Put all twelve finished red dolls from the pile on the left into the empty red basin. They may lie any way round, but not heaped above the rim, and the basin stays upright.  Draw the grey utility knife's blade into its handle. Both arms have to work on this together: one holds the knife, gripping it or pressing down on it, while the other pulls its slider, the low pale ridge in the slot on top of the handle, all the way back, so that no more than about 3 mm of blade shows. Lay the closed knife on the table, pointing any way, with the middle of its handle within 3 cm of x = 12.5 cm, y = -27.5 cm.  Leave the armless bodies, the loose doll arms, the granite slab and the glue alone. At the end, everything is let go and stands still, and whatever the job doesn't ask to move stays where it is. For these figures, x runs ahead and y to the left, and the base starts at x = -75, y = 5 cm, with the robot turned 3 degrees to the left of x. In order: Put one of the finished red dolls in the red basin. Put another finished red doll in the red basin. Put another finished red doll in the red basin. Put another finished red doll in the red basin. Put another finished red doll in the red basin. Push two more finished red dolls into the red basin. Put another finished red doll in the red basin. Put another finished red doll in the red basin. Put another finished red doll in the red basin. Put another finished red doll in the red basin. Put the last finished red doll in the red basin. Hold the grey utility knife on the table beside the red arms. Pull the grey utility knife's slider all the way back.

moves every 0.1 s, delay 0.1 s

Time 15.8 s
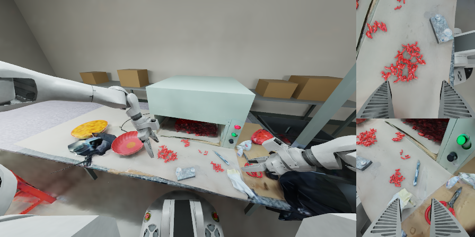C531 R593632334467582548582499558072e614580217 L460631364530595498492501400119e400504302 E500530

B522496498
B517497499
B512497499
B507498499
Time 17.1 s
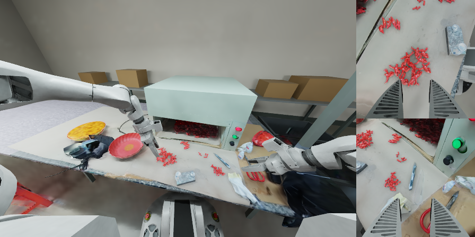C530 R598626341466582547580499560072e623574225 L469626362527596506525499403054e405499303 E500530

L505509476496471506493
L506510475496470506500
L508509475497469506500
L509507477498469506500e516493511
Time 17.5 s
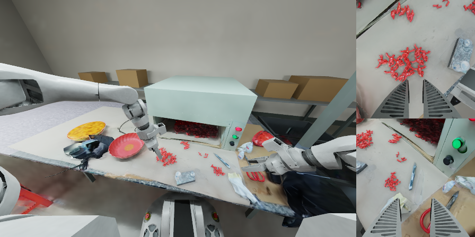C530 R598626341466582547580499560072e623574225 L473628354518598510560498420033e406501305 E500530

L510506477498470506500e518490510
L506500489499481505500e512491506
L502498501501494502500
L501499502
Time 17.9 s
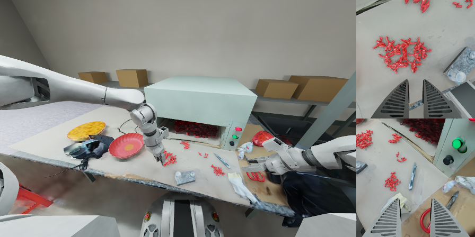C530 R598626341466582547580499560072e623574225 L476630346508599511581500442033e411499308 E500530

hold
hold
hold
L504510508
L508520514
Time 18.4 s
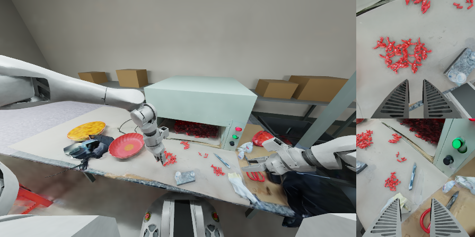C530 R598626341466582547580499560072e623574225 L476631347508599512582500442033e411500309 E500530

L508526512
L506526506
L504521502
L503516501
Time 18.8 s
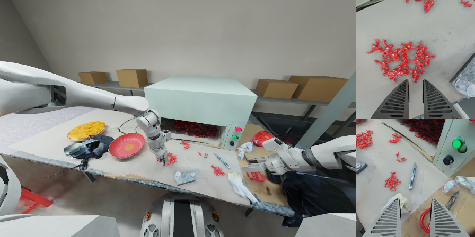C530 R598626341466582547580499560072e623574225 L478639351508599512582500442033e415504313 E500530

L502514501
L501513502
L500509501500501500495
L499505500500501500495
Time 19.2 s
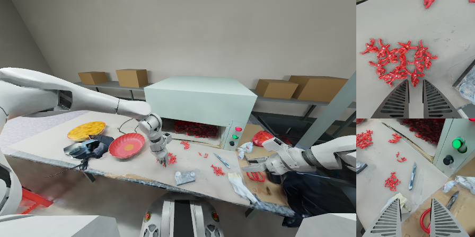C530 R598626341466582547580499560072e623574225 L479644352509599512582500442032e416507315 E500530

L499502500500500500491
L499502499500500500491
L499502499500500500491
L499502499500500500491
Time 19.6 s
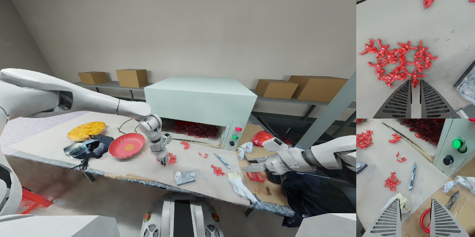C530 R598626341466582547580499560072e623574225 L479644352509599512581500442019e416508315 E500530

L499501500500500500491
L500501500500500500494
L500501500500500500495
L500500500500500500495
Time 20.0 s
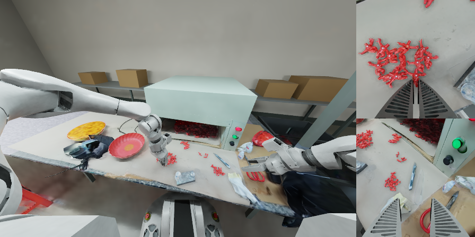C530 R598626341466582547580499560072e623574225 L479645352509599512581500442010e416508315 E500530

L500500500500500500495
L500500499500500500505
L500493499
L500486500
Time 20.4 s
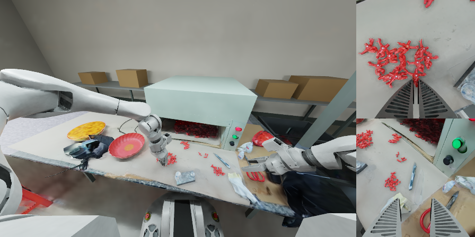C530 R598626341466582547580499560072e623574225 L479645352509599512581500442010e416507314 E500530

L500473500
L500464501
L501465503
L500470503e501478493
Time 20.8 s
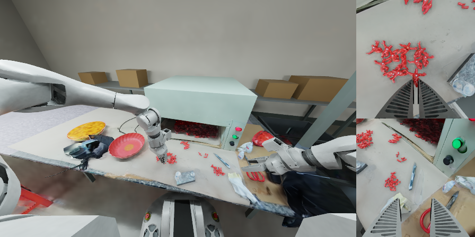C530 R598626341466582547580499560072e623574225 L479635351509599512581500442010e415502312 E500530

L500482502e503485496
L501492502
L502497499
L501498498
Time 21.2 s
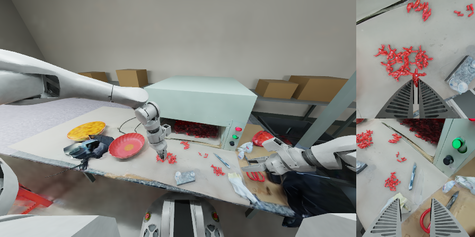C530 R598626341466582547580499560072e623574225 L479630352509599513581500442010e415498311 E500530

L501498499
L501498499
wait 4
L487494507
L475488515501501499500
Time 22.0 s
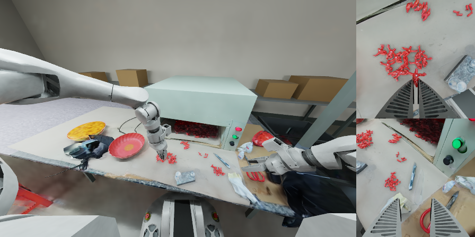C530 R598626341466582547580499560072e623574225 L478629352509599512581500442010e414497310 E500530

L456485529503502498500
L445484535504502498500
L437490536504502498500
L437496535504502497500
